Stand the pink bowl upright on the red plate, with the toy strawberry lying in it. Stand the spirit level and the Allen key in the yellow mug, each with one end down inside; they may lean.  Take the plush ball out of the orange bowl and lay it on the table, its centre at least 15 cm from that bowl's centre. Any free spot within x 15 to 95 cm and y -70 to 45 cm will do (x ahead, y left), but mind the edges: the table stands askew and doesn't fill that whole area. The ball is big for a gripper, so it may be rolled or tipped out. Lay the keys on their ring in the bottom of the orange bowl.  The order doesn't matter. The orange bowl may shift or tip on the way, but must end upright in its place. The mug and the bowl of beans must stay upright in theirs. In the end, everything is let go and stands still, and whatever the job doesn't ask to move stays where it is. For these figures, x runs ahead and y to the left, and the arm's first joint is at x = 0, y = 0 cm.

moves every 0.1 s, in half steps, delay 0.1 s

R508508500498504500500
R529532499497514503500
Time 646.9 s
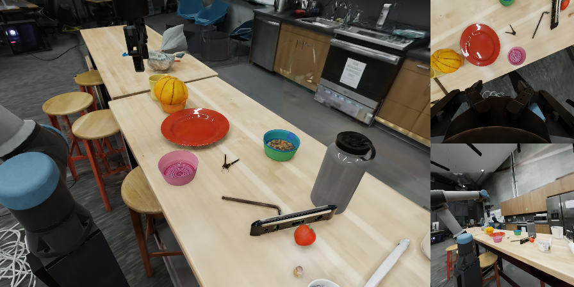C538 R456558402501600501510501401085

R557566499493530506500
R589610495488548509500
R613654489482564511500
R627692480478578511500
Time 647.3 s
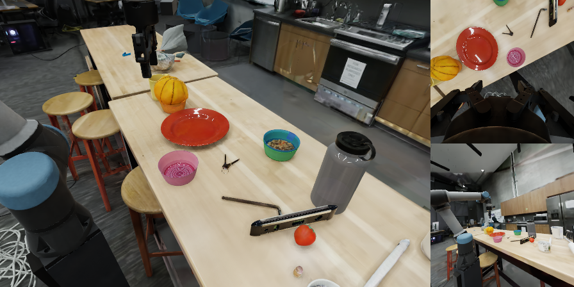C538 R464566402498600498497498400085

R626720468474586512500
R594676471480570509500
R583684461478570510500
R568682457477568508500
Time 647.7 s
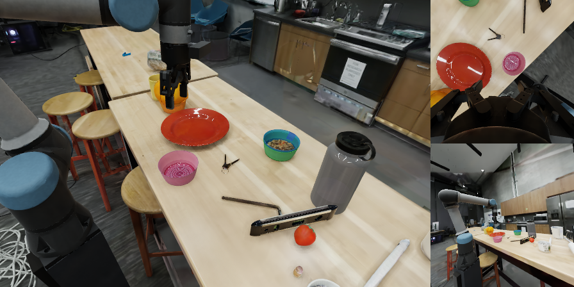C538 R477586399493599491469489406085

R558684451477568508500
R546672452477562508500
R529636460481550505500
R516594472486534503500
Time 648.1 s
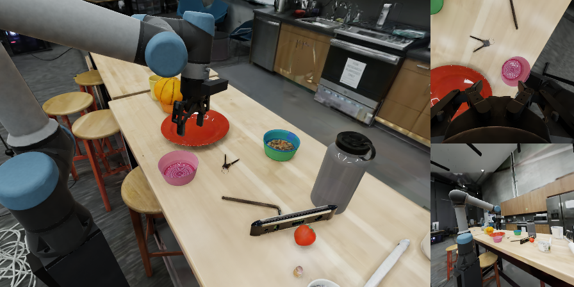C538 R485607394487598485445480419085

R506558482492520502500
R502532489496510501500
R498518492
R497510495
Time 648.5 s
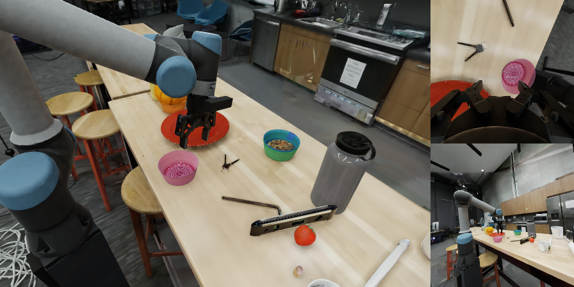C538 R487615392485597483436477426085

R495508495
R495506497
R498504499
hold
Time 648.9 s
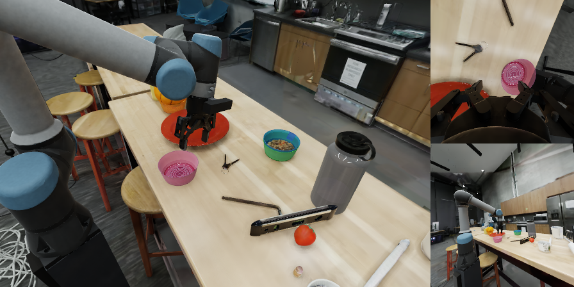C538 R486616391484597482436476427085

hold
hold
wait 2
R500510498500500500460
R497522495500500500460
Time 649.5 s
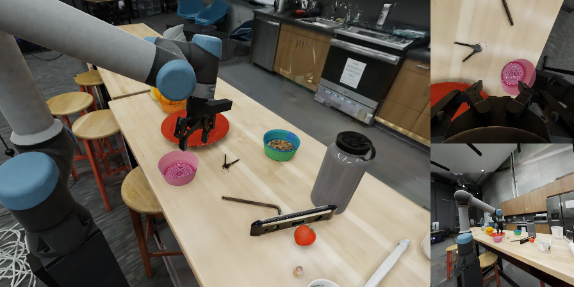C538 R486617391484597482436476427085

R496530493500500500460
R494538491
R494542491500500500467
R494544491500500500481
